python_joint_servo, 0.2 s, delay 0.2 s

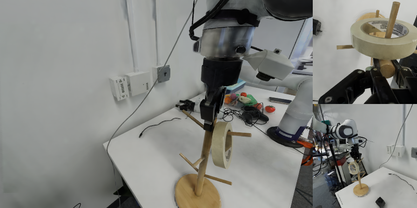R joints 20 10 -4 -105 3 115 1, 579 183 341, -2 3 -100, -25 97 3, 24. Camera 452 456 553, 70 -54 -48, -63 -78 -5
arm.servo_j([0.357, 0.180, -0.071, -1.834, 0.060, 2.009, 0.020])
arm.gripper.move(0.024)

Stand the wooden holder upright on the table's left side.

arm.servo_j([0.369, 0.189, -0.074, -1.827, 0.022, 2.022, 0.073])
arm.gripper.move(0.000)
